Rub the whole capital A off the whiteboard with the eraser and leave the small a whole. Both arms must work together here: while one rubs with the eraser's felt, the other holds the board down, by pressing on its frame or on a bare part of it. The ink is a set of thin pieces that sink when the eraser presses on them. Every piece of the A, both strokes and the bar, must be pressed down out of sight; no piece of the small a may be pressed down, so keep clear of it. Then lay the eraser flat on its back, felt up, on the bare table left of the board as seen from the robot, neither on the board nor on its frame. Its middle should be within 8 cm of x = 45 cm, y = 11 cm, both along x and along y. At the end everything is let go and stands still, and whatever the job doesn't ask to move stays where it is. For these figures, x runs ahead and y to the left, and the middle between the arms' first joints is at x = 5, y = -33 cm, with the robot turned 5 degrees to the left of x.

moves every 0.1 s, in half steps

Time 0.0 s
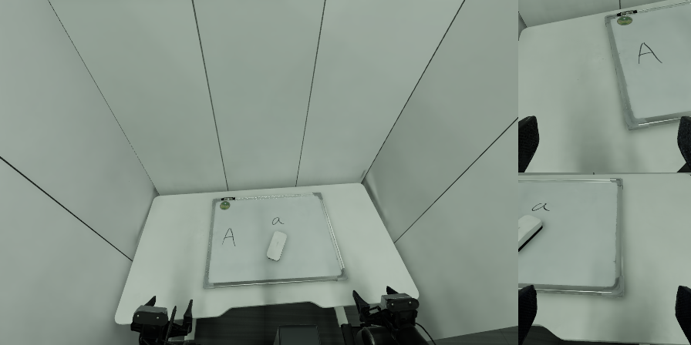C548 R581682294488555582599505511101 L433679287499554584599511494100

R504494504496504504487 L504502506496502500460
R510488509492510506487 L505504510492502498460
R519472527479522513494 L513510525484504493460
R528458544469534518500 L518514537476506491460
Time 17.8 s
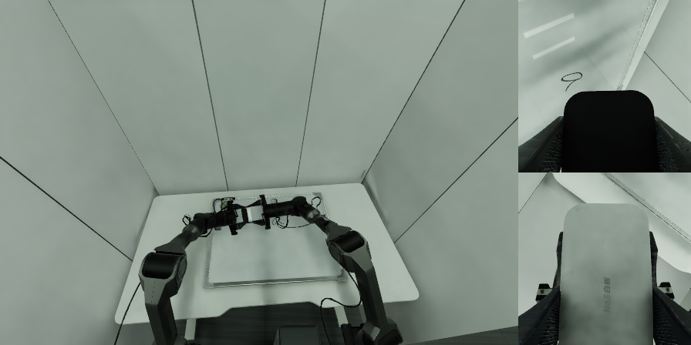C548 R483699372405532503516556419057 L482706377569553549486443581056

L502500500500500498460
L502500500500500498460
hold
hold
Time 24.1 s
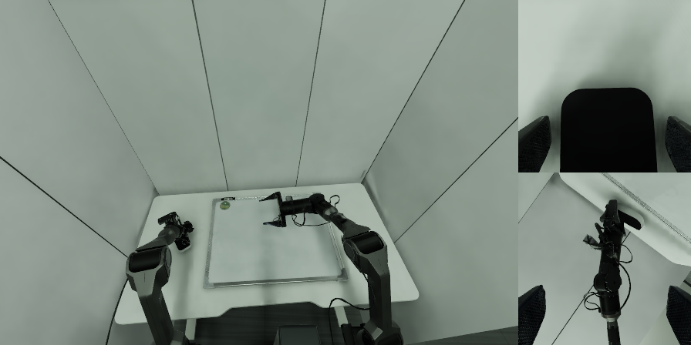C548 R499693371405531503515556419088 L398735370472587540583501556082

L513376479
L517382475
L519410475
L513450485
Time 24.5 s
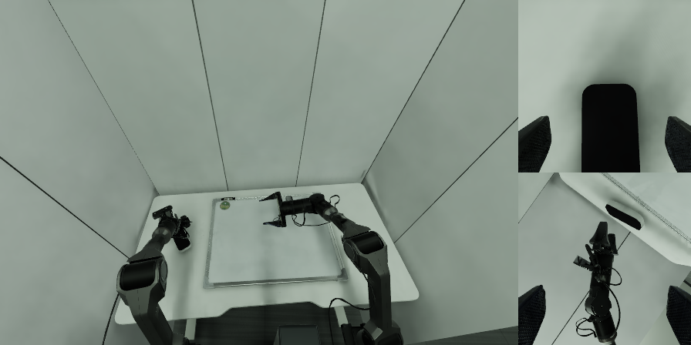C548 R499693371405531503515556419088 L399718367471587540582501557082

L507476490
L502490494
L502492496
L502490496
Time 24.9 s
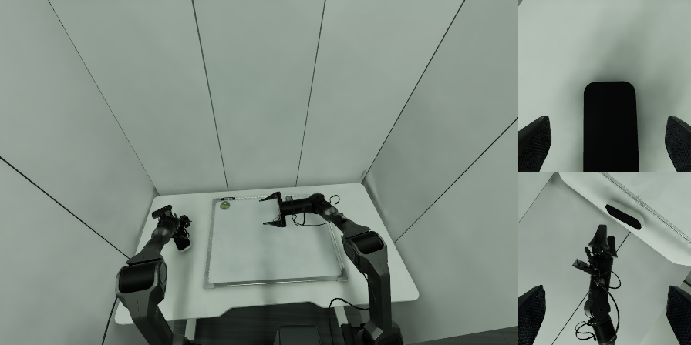C548 R499693371405531503515556419088 L400717367471587540582501557082

L502492496
L502496498
hold
hold
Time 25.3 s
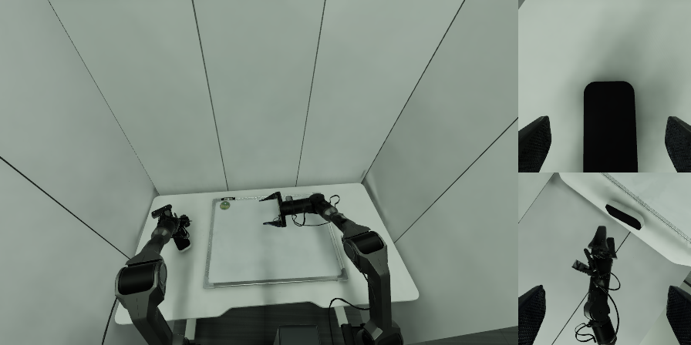C548 R499693371405531503515556419088 L400716366471587540582501557082

hold
hold
hold
hold
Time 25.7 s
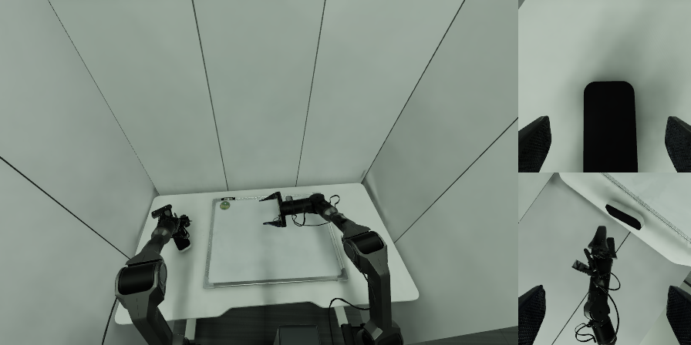C548 R499693371405531503515556419088 L400716366471587540582501557082

hold
hold
hold
hold
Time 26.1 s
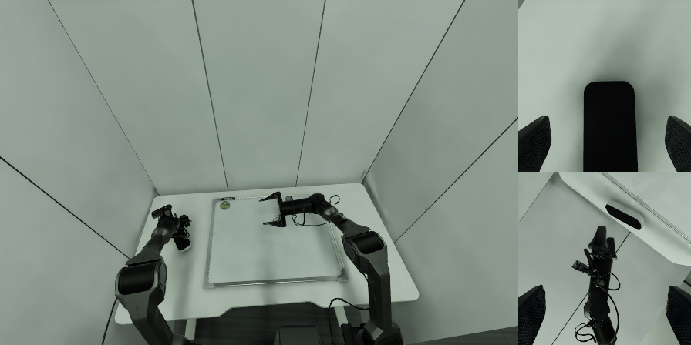C548 R499693371405531503515556419088 L400716366471587540582501557082

hold
hold
hold
hold
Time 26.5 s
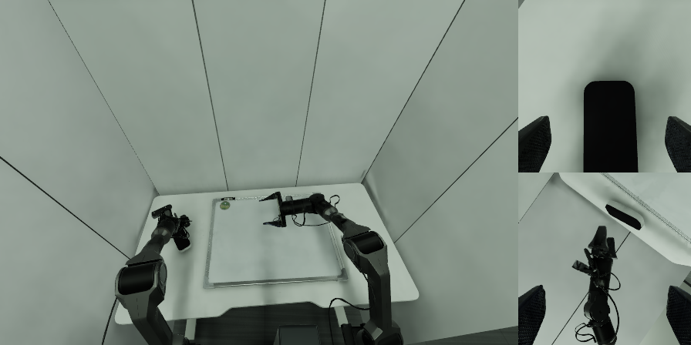C548 R499693371405531503515556419088 L400716366471587540582501557082

done
